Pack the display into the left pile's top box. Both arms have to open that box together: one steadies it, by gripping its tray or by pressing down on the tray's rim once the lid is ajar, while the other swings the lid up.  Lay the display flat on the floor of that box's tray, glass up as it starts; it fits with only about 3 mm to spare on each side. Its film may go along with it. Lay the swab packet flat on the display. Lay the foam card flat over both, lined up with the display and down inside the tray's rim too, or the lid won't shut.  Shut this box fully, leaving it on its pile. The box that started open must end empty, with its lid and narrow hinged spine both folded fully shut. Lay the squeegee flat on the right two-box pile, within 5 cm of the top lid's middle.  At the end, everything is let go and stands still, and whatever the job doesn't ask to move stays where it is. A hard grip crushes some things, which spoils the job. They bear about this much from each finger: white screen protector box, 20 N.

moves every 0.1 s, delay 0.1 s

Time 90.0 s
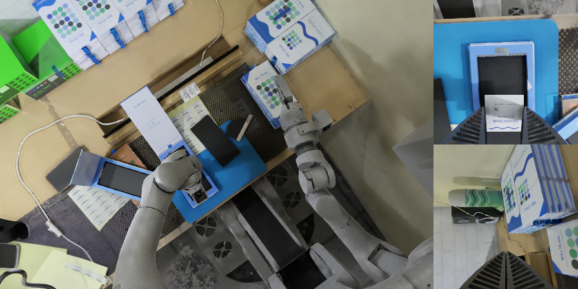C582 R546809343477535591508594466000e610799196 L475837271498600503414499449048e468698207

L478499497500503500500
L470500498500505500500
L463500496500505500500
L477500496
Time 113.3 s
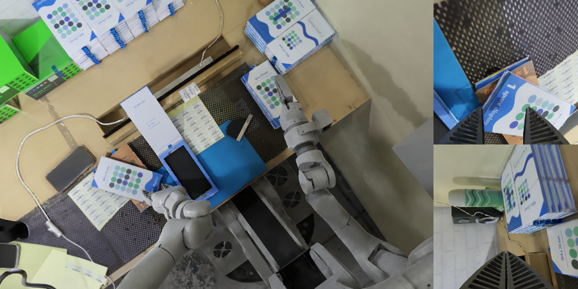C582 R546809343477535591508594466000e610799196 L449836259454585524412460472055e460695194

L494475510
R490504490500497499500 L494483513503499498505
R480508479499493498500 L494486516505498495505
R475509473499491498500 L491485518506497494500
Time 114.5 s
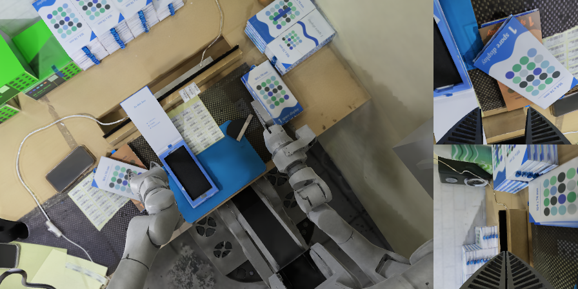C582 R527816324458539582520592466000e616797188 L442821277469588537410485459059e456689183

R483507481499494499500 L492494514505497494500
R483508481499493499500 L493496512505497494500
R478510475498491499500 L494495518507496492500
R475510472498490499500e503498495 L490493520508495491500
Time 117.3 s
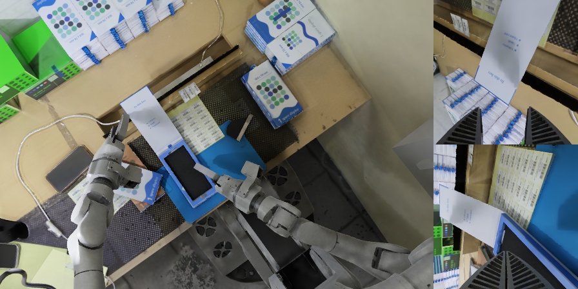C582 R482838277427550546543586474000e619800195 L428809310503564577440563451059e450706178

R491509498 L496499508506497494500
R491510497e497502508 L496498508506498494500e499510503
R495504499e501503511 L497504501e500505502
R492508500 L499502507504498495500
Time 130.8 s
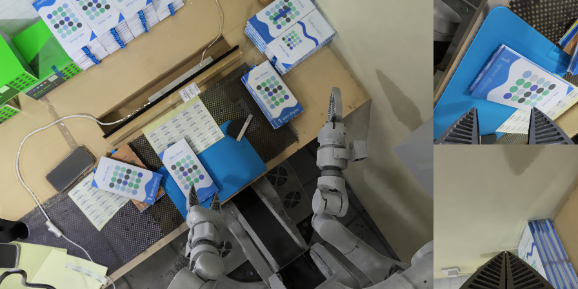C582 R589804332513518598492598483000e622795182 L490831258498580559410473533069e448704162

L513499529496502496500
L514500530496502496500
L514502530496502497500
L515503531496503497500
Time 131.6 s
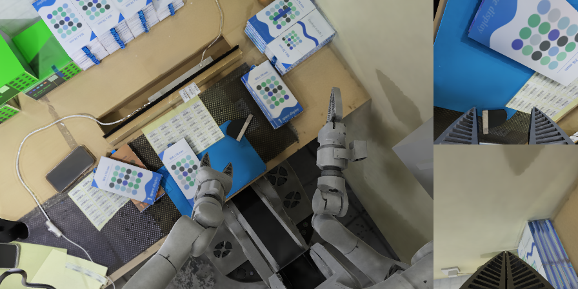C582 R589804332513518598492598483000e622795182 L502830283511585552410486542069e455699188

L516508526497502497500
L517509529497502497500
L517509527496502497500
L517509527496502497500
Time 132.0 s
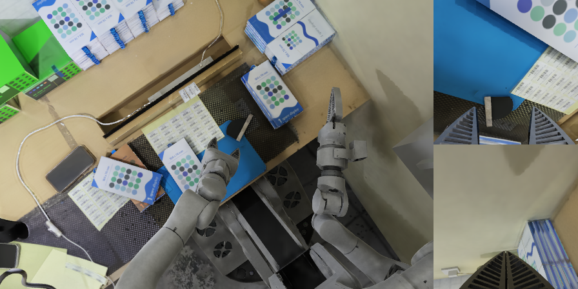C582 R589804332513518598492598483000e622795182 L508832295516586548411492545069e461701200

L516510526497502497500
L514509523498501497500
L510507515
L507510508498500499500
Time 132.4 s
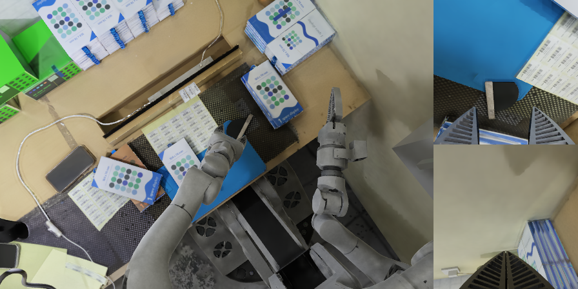C582 R589804332513518598492598483000e622795182 L514835305521587545412497547069e468704209

L505513505
L504513504
L503511504e501511504
L502508504
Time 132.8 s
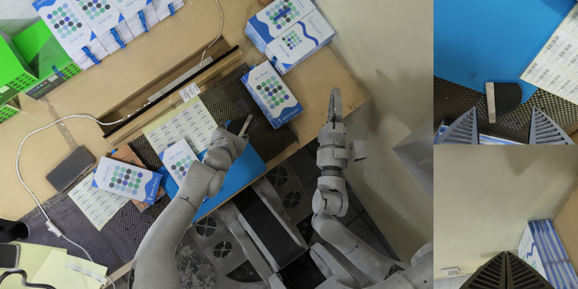C582 R589804332513518598492598483000e622795182 L516839307521588543412498547069e471707213

L501508501499500499500
L501507501
L500506502
L501505502
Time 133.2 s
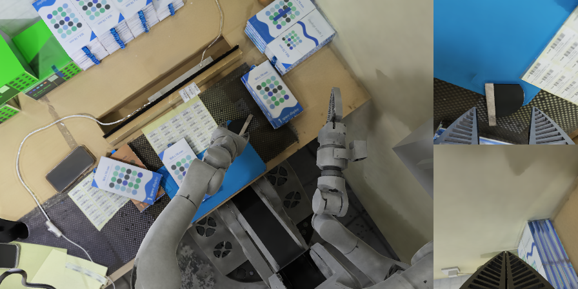C582 R589804332513518598492598483000e622795182 L516842308522588542412499547069e471710214

L501505503
L501504502
L500502502
hold
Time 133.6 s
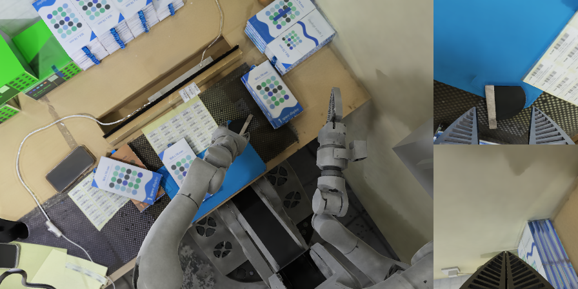C582 R589804332513518598492598483000e622795182 L517843308522588542412499548069e472711215

hold
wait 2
L499504500
L498507499
L498508499
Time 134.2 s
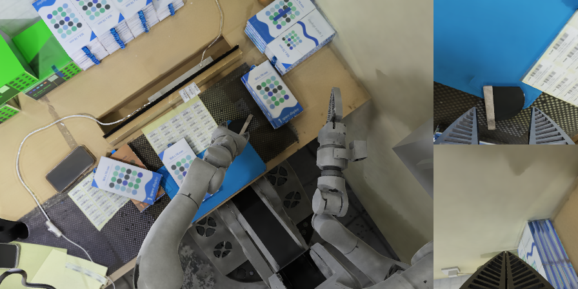C582 R589804332513518598492598483000e622795182 L517844308522588542412499548069e472711215

L499505500
L500504500
L500505500
L500504500
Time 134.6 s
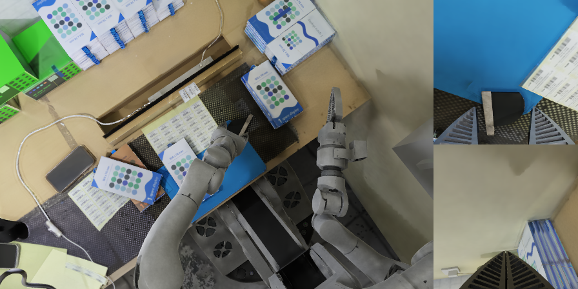C582 R589804332513518598492598483000e622795182 L516846308522588542412499547069e472713215

L500504500
L500505500
L500505500
L500502500
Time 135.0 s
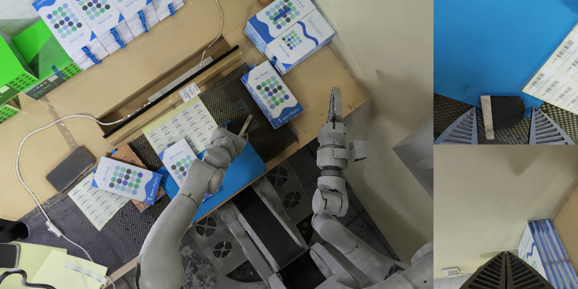C582 R589804332513518598492598483000e622795182 L516848308522588542412499547069e473714215

hold
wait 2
L500500500500500500495
L500499500500500500495
L500499500500500500495
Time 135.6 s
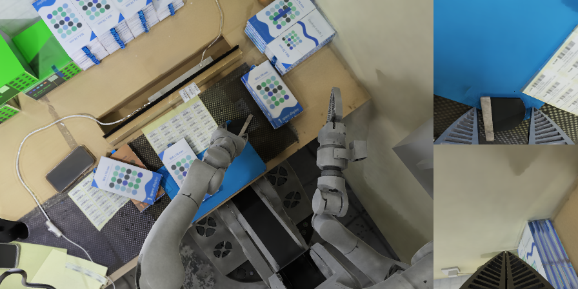C582 R589804332513518598492598483000e622795182 L516849308522588542412499547066e473714215

L500500500500500500495
L500500500500500500495
L500500500500500500495
L500500500500500500495
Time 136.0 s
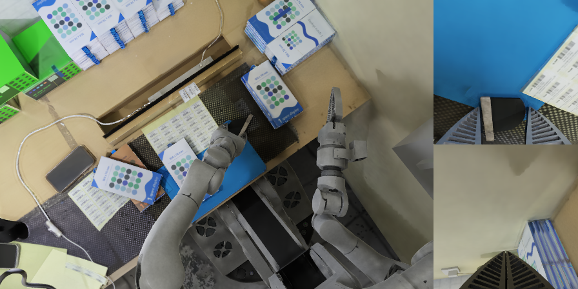C582 R589804332513518598492598483000e622795182 L516849308522588542412499547058e473714215

L500500500500500500495
L500500500500500500495
L500500500500500500495
L499487499
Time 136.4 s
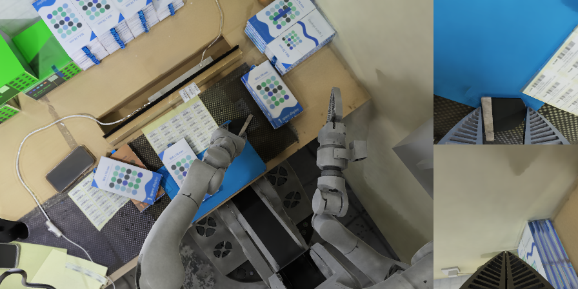C582 R589804332513518598492598483000e622795182 L516849308522588542412499547055e472714215

L498475499500500500506
L499470501
L500472502
L511481510500493500500
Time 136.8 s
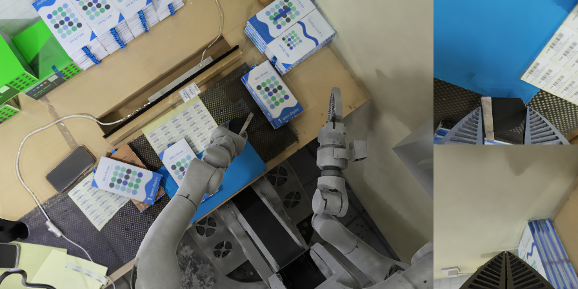C582 R589804332513518598492598483000e622795182 L516840308523588542412500548055e472709214

L521489519500487500500
L519498512500491500500
L519503511499492501500
L524502518500488500500
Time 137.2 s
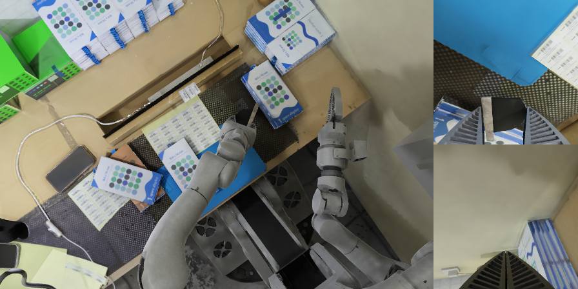C582 R589804332513518598492598483000e622795182 L522836314516588545406499535055e476708217

L526501517500490500500
L526503516499489500500
L528501520500487500500
L526502517500490500500
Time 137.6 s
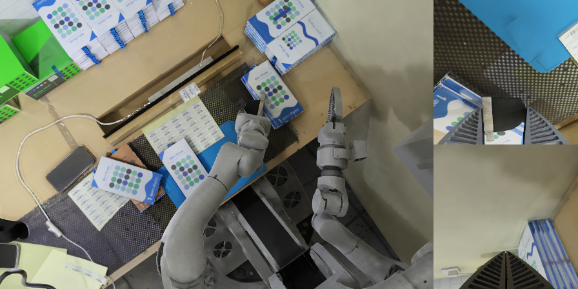C582 R589804332513518598492598483000e622795182 L531835321508588547402499519055e485712223

L524503515500491500500
L522501515500490500500
L522501513500491499500
L518501510500493499500
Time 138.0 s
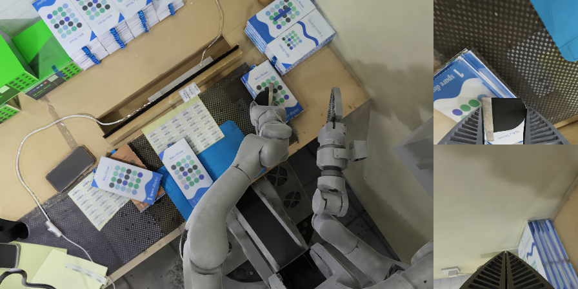C582 R589804332513518598492598483000e622795182 L540836328501588548400499505055e496717228

L511502505499496500500
L508505503499497500500
L506507503500497500500
L507507502
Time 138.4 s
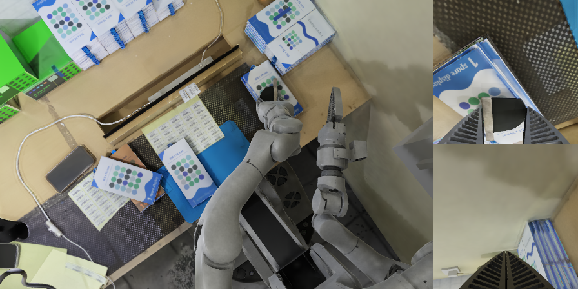C582 R589804332513518598492598483000e622795182 L544837331499588548400499499055e502719230

L505506502499498500500
L503506501499497500500
L503505499e501510500
L502505498e498509499
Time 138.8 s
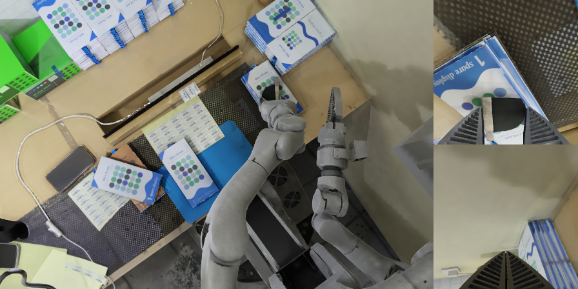C582 R589804332513518598492598483000e622795182 L546838333497587548400499496055e506721231

L499508496
L497507498
L497506500
L500504499
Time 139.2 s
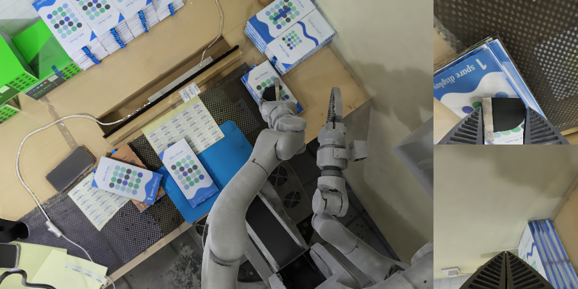C582 R589804332513518598492598483000e622795182 L546840332497588548400499495055e506723231

L501502499
hold
hold
L500501499500501500515
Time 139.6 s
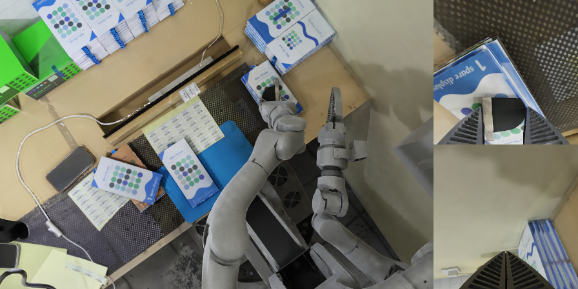C582 R589804332513518598492598483000e622795182 L546841332497588548400499495055e506724231

L500501499500500500515
L500501499500500500509
hold
hold
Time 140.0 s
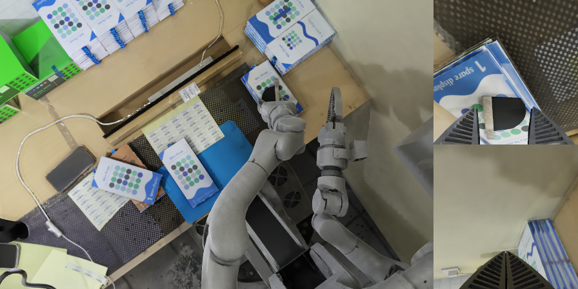C582 R589804332513518598492598483000e622795182 L546841332497588548400499496068e505724231

hold
L497481496
L495462492
L492452492
L491452491e474478491
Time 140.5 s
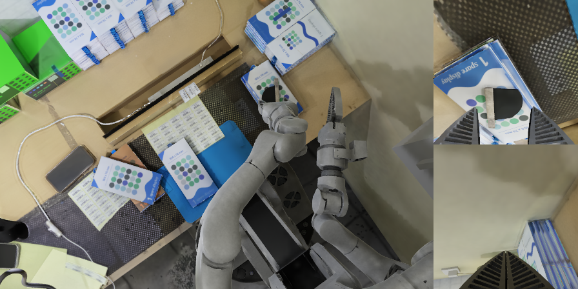C582 R589804332513518598492598483000e622795182 L546832330498588548400500496068e500720230

L493471494e484489494
L496492497
L499500498
hold
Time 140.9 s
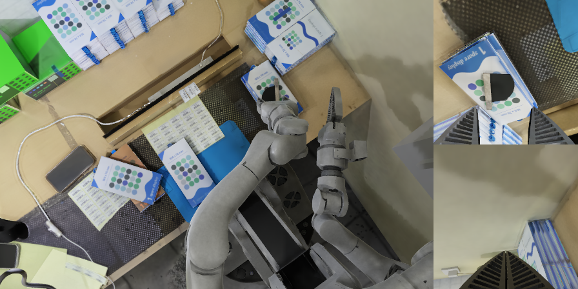C582 R589804332513518598492598483000e622795182 L544822328497587548400500496068e495715228

hold
hold
hold
hold
hold
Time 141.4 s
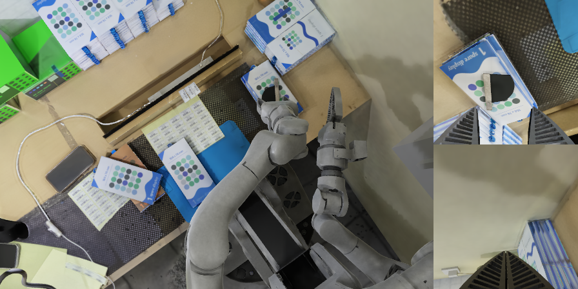C582 R589804332513518598492598483000e622795182 L544822328497588548400499496068e495715228

hold
hold
hold
hold
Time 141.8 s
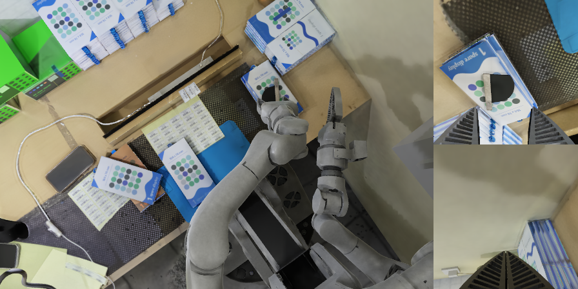C582 R589804332513518598492598483000e622795182 L544822328497588548400499496068e495715228

hold
hold
hold
hold
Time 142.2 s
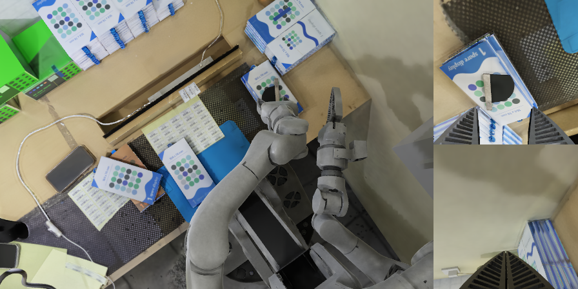C582 R589804332513518598492598483000e622795182 L544822328497588548400499496068e495715228

done
